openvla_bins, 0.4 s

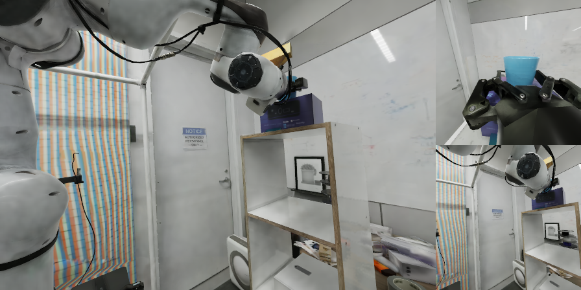R 255 -197 592, 59 -15 79, 79 -7 -60, 88. Camera 247, -7 -100 4

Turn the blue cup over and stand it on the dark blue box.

110 126 105 128 128 128 255
